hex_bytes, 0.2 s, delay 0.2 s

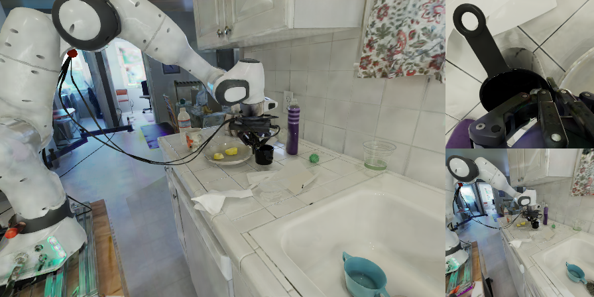R 106 339 801, 7 97 21, -93 -1 36, 6. Camera 614, -3 37 93, 100 7 0

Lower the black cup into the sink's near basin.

7F97FE7FF800800800FFE
